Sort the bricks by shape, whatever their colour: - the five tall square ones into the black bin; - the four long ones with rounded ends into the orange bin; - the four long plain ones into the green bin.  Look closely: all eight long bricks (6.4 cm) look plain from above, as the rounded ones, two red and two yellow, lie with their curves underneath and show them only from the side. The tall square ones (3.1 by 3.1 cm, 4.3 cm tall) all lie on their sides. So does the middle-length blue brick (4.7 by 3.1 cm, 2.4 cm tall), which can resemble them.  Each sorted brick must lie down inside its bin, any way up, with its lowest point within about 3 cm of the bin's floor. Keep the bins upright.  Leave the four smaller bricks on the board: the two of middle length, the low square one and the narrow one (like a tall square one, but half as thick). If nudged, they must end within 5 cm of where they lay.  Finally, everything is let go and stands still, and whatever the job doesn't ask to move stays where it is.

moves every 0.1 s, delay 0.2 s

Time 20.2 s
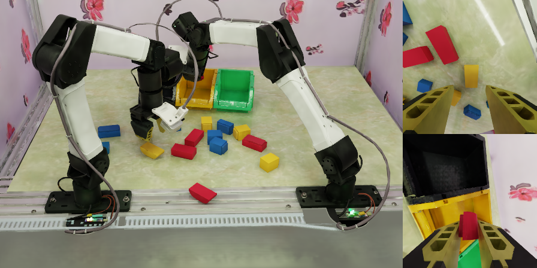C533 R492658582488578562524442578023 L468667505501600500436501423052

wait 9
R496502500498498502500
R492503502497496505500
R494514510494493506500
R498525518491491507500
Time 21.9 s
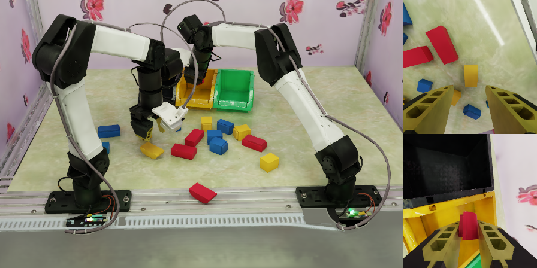C533 R494668590483581556524449582023 L468667505501600500436501423052

R494517512501497503500 L500504501501499500500
R496510508501498503500 L501508502502498500500
R499508504 L503521504503498500500
R499509502 L504534506503498500500
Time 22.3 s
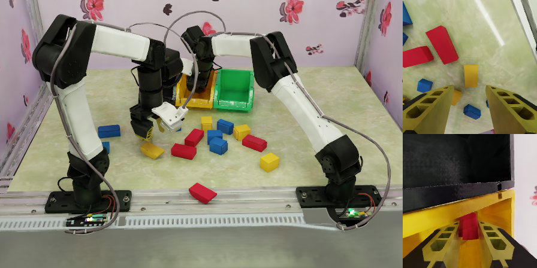C533 R494675595482581556524448582023 L468667505501600501436502423052

R499509500 L502543502
R499508500 L501546500
R499508500 L501535498500498501500
R499508500 L501525497499498500500
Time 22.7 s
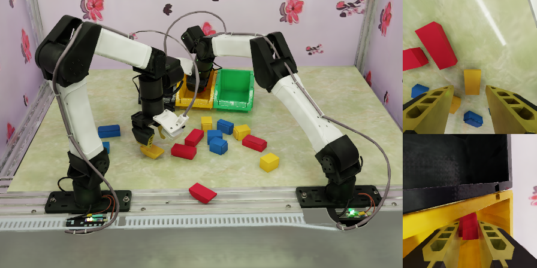C533 R494675595482581556524448582023 L468677505500600501436501424052

R500509499498498501519 L501516498
R501510498497499500519 L499514496
R503499494497499499511 L498513496498497501500
R504484492 L497512495498497501500
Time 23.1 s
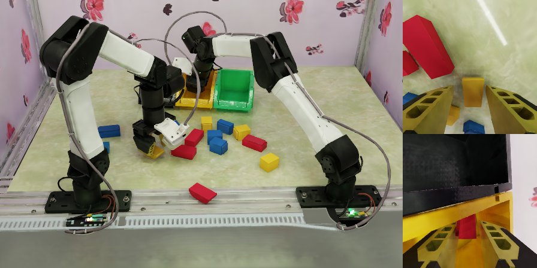C533 R494676595480581555523449583041 L469679505501600502435502424052

R503458488 L497512495498497502500
R503436483500501500500 L497511495498497501500
R499417477503502501500 L498509496
R496404472506503503500 L499506498
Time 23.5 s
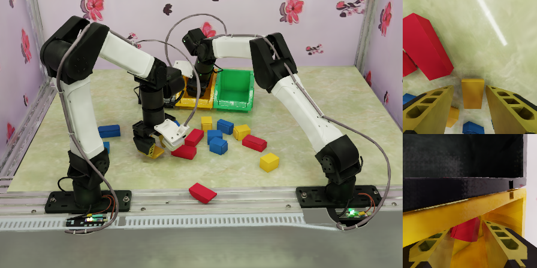C533 R495677593482584552522452585041 L468681505500600501436501423052

R495409465505503507500 L500503500500500500468
R492421460504503509500 L500501500500500500468
R508445443496505509511 L500501499500500500483
R523465431489507508511 L500501499500500500490
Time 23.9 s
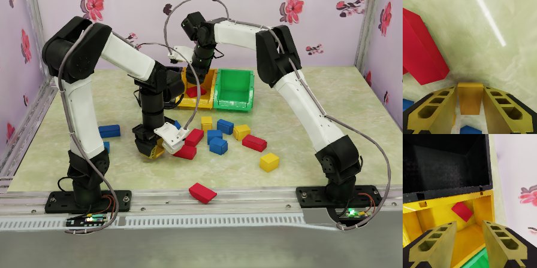C533 R494659587479581554524451584041 L468682504500600500437500422031

R540479420483511506507 L500490499500500500490
R547479417480514505500 L500479500500501500490
R551478418479517505500 L497461497499500501490
R554481419478519504500 L495444495498499501490
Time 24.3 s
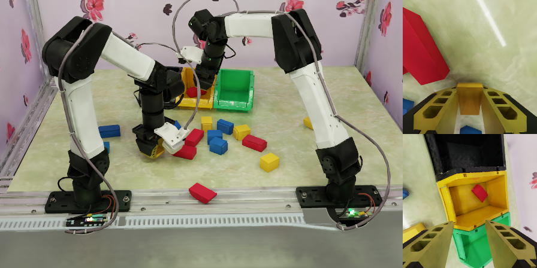C533 R505658565482589541531466589052 L468682504500600500437500422030

R555485419479519504500 L498434504500494500490
R555489420479519503500 L498434510500490499490
R553494424482518502500 L505443526501486497490
R549498429484517502500 L511451539503484496490
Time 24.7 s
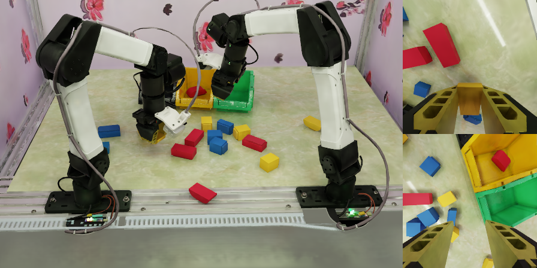C533 R520657542484596525545485588052 L470666508502600502440503420030

R539508440488512502500 L523463559506482492490
R532515451492508502500 L531472572509480489490
R524520465494506501500 L533479580510479488490
R517521475496504500500 L536483585511478486490
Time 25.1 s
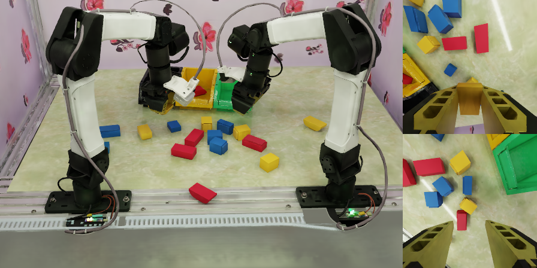C533 R534662524487598513555497584052 L477654525506599510454512412030

R507508489500504502500 L536486586510479486490
R502497496502503503500 L535488585509480486490
R499489499503503504500 L534493575507484488490
R500488498503503503500 L533498565504488490490
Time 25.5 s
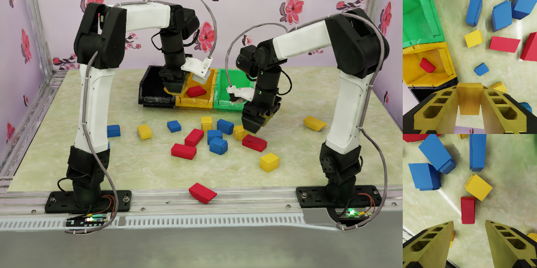C533 R538671518489599508556500583052 L487653551512597520475522406030

R502488497502503502500 L529502551503493492490
R503488496501502502500 L524506542503496493490
R503490495 L512506523501497495490
R503495495 L507504514501498496490
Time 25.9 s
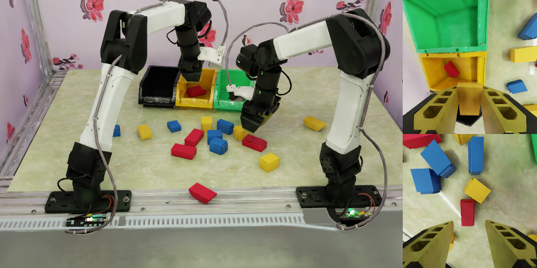C533 R537669519486599511557499582052 L497657570516595527485529406030

R503499495 L503497508502499496490
R503502496 L503494507502499496490
R503502496 L503494507502500496490
R503501496 L503494507502500496490
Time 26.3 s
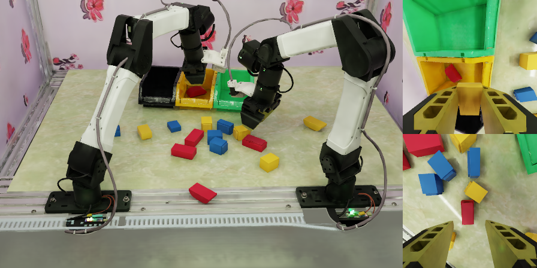C533 R537667519485598512558499582052 L498659571516595526486528405030

R502501497 L503494507502500496490
R501501499 L503494507502500496490
L502494507502500496490
L502494507502500497490
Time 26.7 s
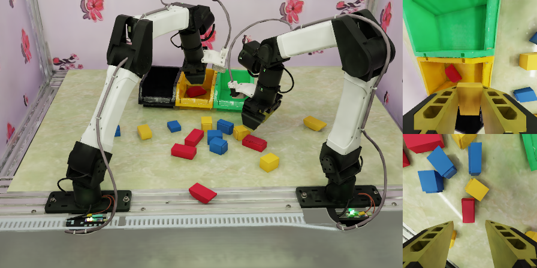C533 R538667518486598511558500582052 L499659572517595526486528405030

L502495505
L503495503
L502498502
hold
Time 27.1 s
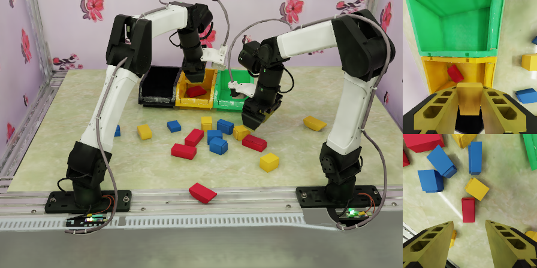C533 R538667518486598511558500582052 L499658573519594527488530405030

hold
hold
hold
hold
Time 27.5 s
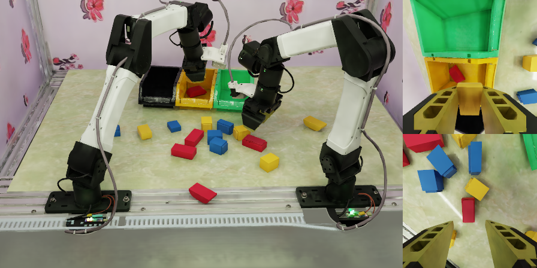C533 R538667518486598511558500582052 L499658573519594528488530406030

L501504501499499499490
L502507504499498498490
L503517511497493493490
L504525517496489489490
L502530523497489490490
L502532525499491493490
L502531521500495496490
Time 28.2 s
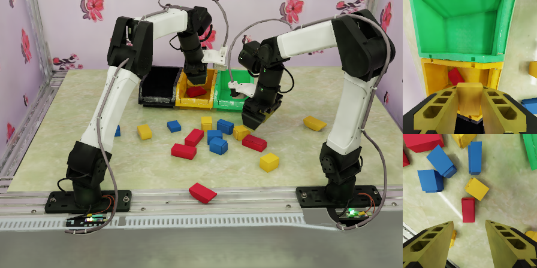C533 R538667518486598511558500582052 L500665579524593527497529404030

L504525517501498497490
L502517509500498498490
L499513503499497499490
R498503501 L498508500498498499490
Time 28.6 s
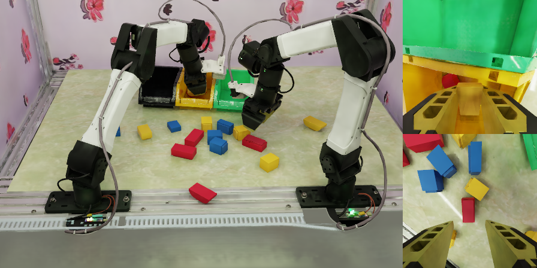C533 R538667518486598511558500582052 L500675583525593526499527404030

R497507501501500500500 L498506499
R493519502501499501500 L497507498498498500490
R491531503502499502500 L497506498
R492538502501499501500 L497505498
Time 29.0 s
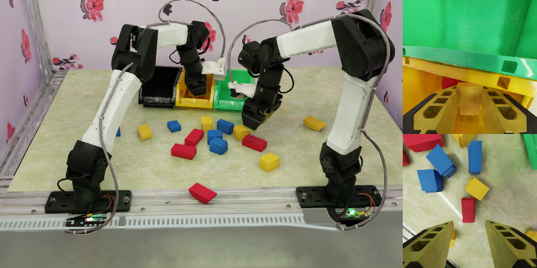C533 R538670518487599510558500582052 L500675583525593527500528404030

R492537502 L497506497
R494525504502500502500 L497506497498498500514
R496516503502500502500 L497507496497499501512
R496508504 L496495494498499501508
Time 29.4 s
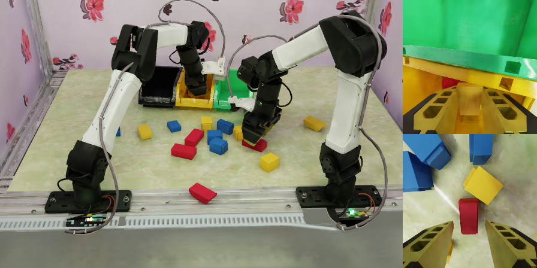C533 R539681516488599507558501582052 L500676583525593527501527404037

R496505503 L497483492
R496505501 L496460488
R496504500 L495438484500500500500
R497504500 L499422479
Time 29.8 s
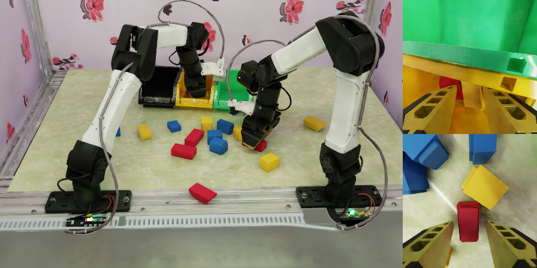C533 R538681517487599508558501582052 L499674582524594525502525403042

R497504500 L501417472503499499500
R498504500 L499426468504490497500
R498502500 L497438467504481496500
R499501500500500500467 L494456451501466493505
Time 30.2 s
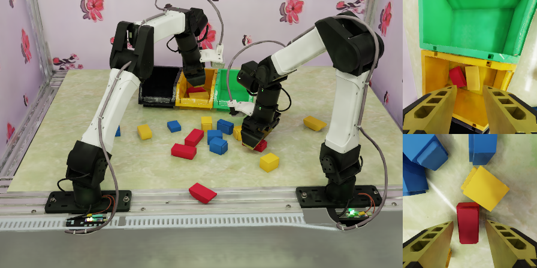C533 R538682517487599509558501582052 L499659579525593527506526404042

R499500500500500500467 L492470442499454490505
R500501500500500500482 L490481432497445487500
R500501500500500500490 L492481434499440484500
R499490501501500500490 L495487437501441482500
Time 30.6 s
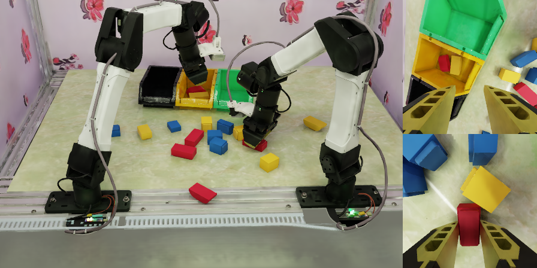C533 R538682517487599509558501582031 L496654557520595526540516410046

R498480502501500500490 L497493438502444482500
R501465499500500499490 L500508445501456485500
R504451497499499498490 L503519452500466488500
R508440504502497496490 L499525468501477493500
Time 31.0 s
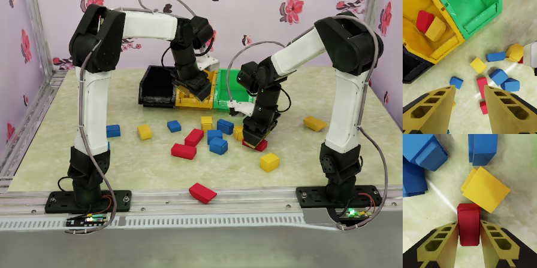C533 R538681518487599508558501582031 L495657532517594528580504440046

R514436510504495494490 L495526480502485497500
R511444525506493493490 L495510495505490498500
R508453536507492492490 L498496503507494498500
R505463553509490491490 L502486507508497498500
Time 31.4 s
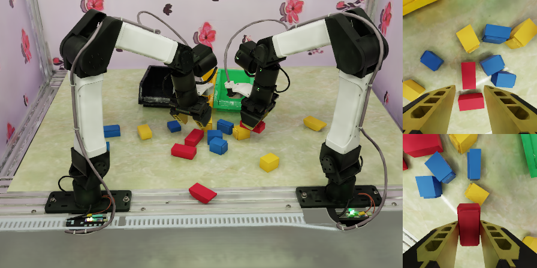C533 R535664523486598512555498583031 L493670520514596523589498455046

R503474564509488489490 L501486506508499499500
R503483571510486488490 L499487504507499500500
R502487575511485487490 L498487504507500500500
R500491574510485488490 L498489503506500500500
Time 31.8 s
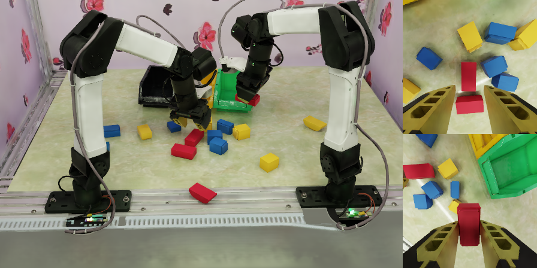C533 R532655543488597521548487587031 L494670521515595526590497457046

R499494572508485488490 L497493502504500501500
R499499566506489491490 L498499501
R499502560505492492490 L499502500
R499505545504495494490 L499502499
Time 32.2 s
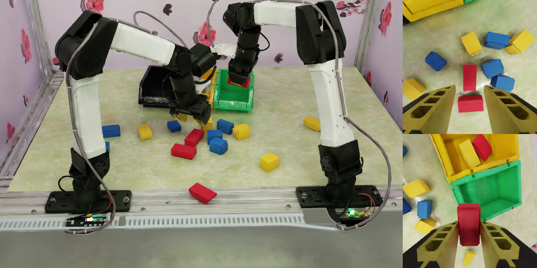C533 R527655568491595529536476590031 L494667522515594531591499458046

R498507533503497495490 L499502499
R502507518502498496490 L500502498
R505506511502499496490 L500502499
R508502505502499496490 L500502499
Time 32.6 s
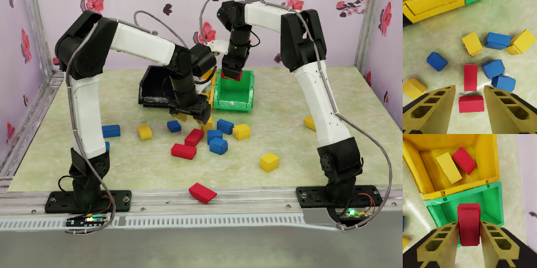C533 R524660581491594532532473591031 L494667522515594532591500458046

R508500505502500496490
R508500505502500496490 L499502499
R508499505502500497490
R507499505502500497490
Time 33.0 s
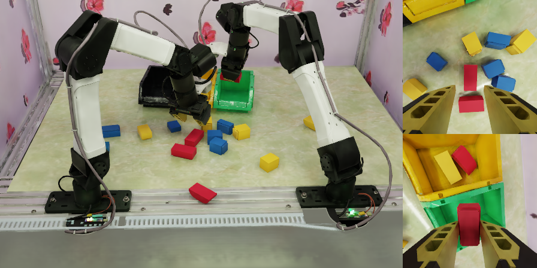C533 R524660581491595531531473591031 L494667522515594532591500458046

R507499505502500497490
R507499505502500497490
R506499504
R504499503
R501499502
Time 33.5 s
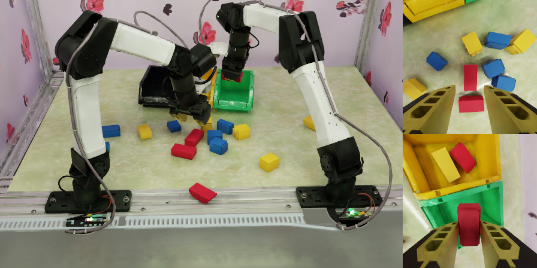C533 R525660581493594532530471591031 L494667522515594531591500458046

hold
hold
hold
hold
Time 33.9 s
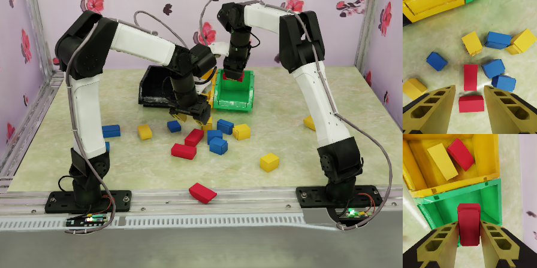C533 R526660582494594533530470591031 L494667522515594531591500458046

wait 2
R498487506505501503490
R496474511511502506490
R495483520519504509490 L502501497496501500506
R495492525525507511490 L503501495492502500506
R499515523519505507490 L503513495487502504500
R500530527513503504490 L504521498485501507500
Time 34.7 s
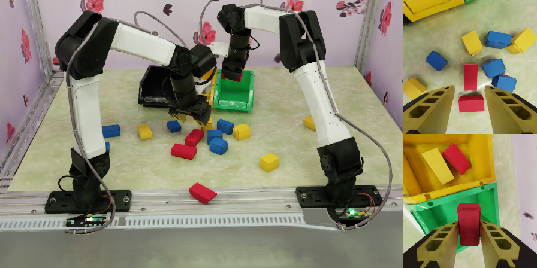C533 R526665584492592539532465588031 L493668521513595529590501457051

R500526524508502503490 L505529502490500504500
R502530518503501502490 L503533502495500501500
R506528507500501499490 L502522500
R506520502499501498490 L502515500499500498500
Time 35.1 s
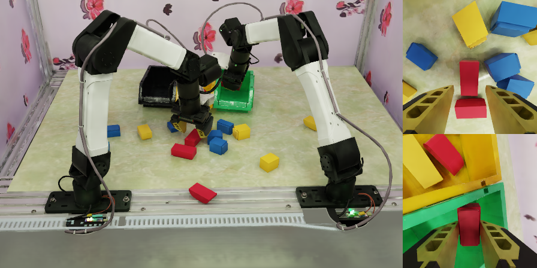C533 R525673590491587548535458584031 L493678520506598517590502457051

R504509501 L504506503
R503503501 L506501505501500497500
R503502501 L505500504
R503502501 L504500504
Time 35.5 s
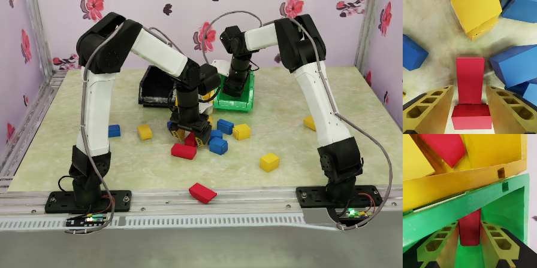C533 R526678590492588547535459584031 L493682519505599516590502456051

R503502500 L503501503
R503502500 L503501503
R502503500500500500514 L502501503
R502503499500500500512 L502501502
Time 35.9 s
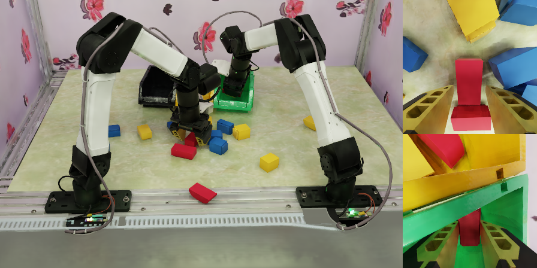C533 R526678591492588547535458584031 L493682520506598516590501456051

R501483500502500501508 L501501501500500499468
R499463500503500502500 L501500500500500500468
R499447496503500502500 L500500500500500500483
R499432491502500501500 L499500500500500500490
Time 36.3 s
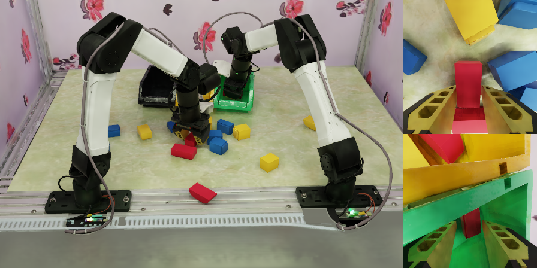C533 R527678590492588547535458584042 L494682520507598516590500456031

R495418483502500503500 L500487500500500499490
R490411476502500504500 L501474501501500499490
R497426468499500507500 L499458499500502500490
R504445463496500510500 L497442498500504501490
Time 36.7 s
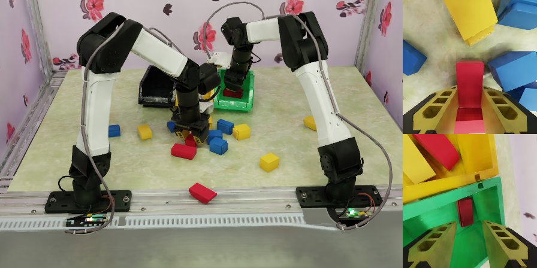C533 R528662589492587548536457583042 L493681520507599515590501456031

R518461455494501514511 L501431507504515502490
R529471449493501518511 L502430513507525504490
R544477445492504521506 L511440529511536507490
R550476448493506523500 L518450540513543508490
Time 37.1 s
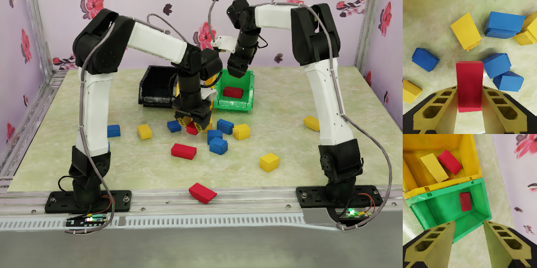C533 R533656578487589543538464585052 L496667523509598517585501447031

R550477448494506524500 L530461557519551510490
R547480448494506524500 L537472568524556512490
R548486451497507524500 L539482571525558515490
R549490455500509522500 L541486572526557515490
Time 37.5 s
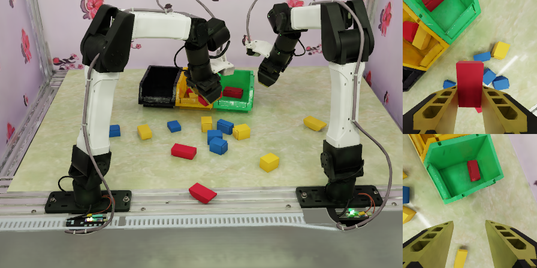C533 R556655562477590536554481582052 L506655539516595527553514416031

R548506462500510518500 L538492567523549514490
R545519469500511513500 L533497561519541514490
R532523477500508510500 L526501550515527510490
R521521482501506507500 L520504540512517507490
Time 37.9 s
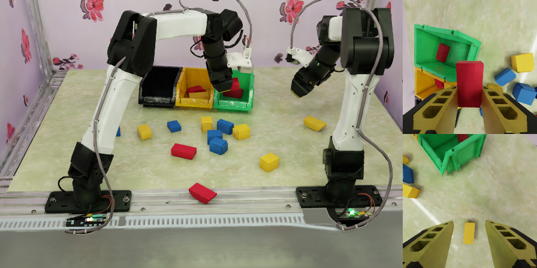C533 R578661548471589536571495571052 L519656559522591535504535406031

R507507491504502505500 L509505524507508505490
R499499496504500505500 L504502516506504502490
R494491500505498505500 L500497509505501501490
R492488501505497505500 L499493507504500500490
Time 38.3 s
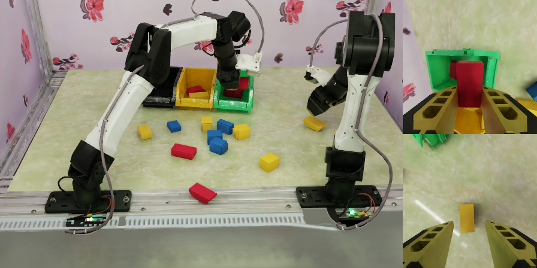C533 R587670542472590534576499565052 L525661569523589538488542410031

R491489500504497504500 L500492506504499500490
R490489499503498504500 L500491506504498500490
R490489498503498504500 L500491506504498500490
R490489498503498504500 L500491506504498500490
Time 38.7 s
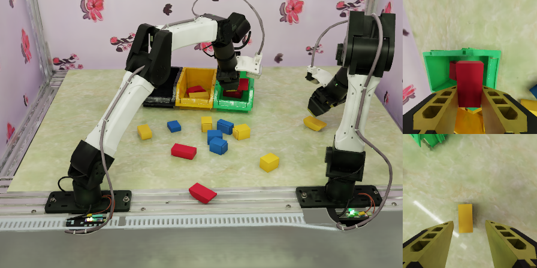C533 R587670543472589535576499565052 L525661569523590538487542410031

R491490498502498504500 L501491506504499499490
R493492499502498503500 L501492505503499499490
R496496498 L502492504503499499490
R497499498 L502492503
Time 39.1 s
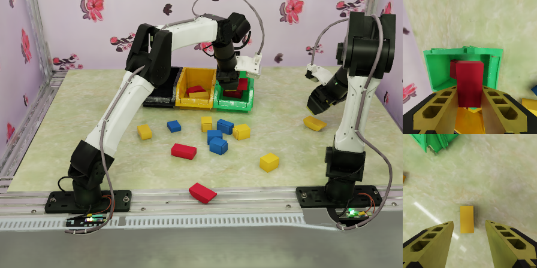C533 R585668543468587538575499566052 L524661570522589540488543411031

R499500497 L502494502
R499500497 L502497500
R500500498 L502499500
hold
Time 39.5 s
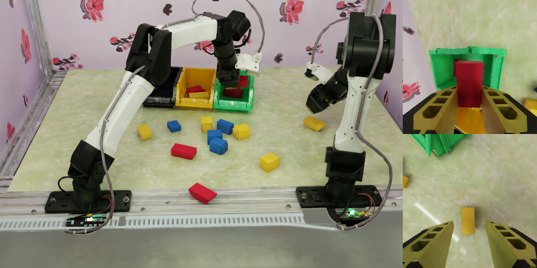C533 R585667543468586538575499566052 L525659571522588542488545411031

hold
hold
hold
hold
hold
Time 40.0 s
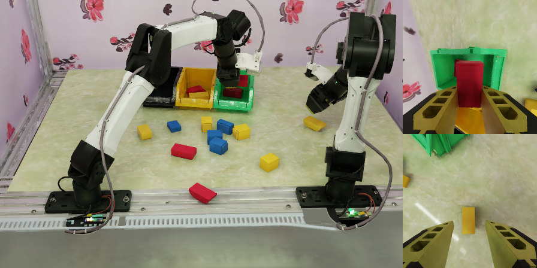C533 R585667543467587538575499566052 L525659571522588542488545412031

R498503503 L502500503502499500490
R495506505 L504500507504498500490
R494518510502501499500 L508511514507497502490
R494530513 L512524519508497504490
R499539512501503498500 L508538521505497504490
R503543511500504498500 L501545521501498504490
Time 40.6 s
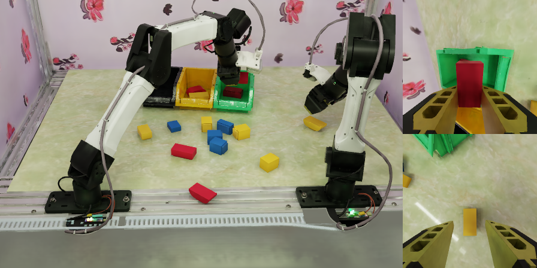C533 R582670543466586538574499568052 L526658575521585548490551414031

R503533508500503499500 L494538514499498504490
R500523506500502500500 L492528509499498504490
R500513506 L493515506500499503490
R500510505 L494511505
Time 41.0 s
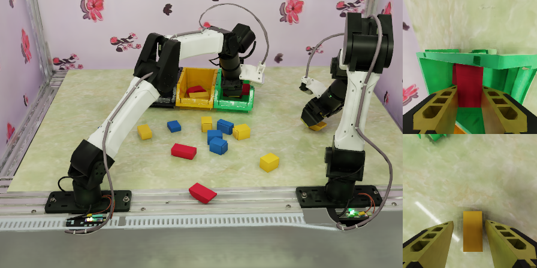C533 R582679543466587536574501567052 L527671578517586548489550414031

R500510504 L494512503
R499510503 L495512502
R499510503 L495512502
R499510502 L494512501
